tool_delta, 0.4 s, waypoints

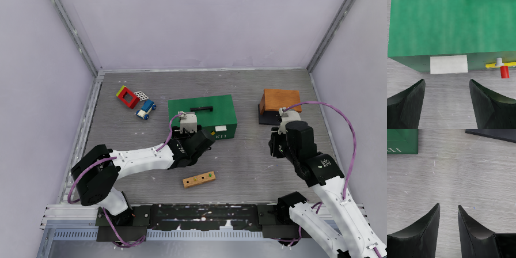R 270 760 375, -10 63 77, 99 2 12, 23. L -49 835 441, -9 51 86, 100 5 8, 56. Camera 955, -2 87 50, 100 2 0

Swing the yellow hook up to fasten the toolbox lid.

R505414562513539542499 L543387448497488499499
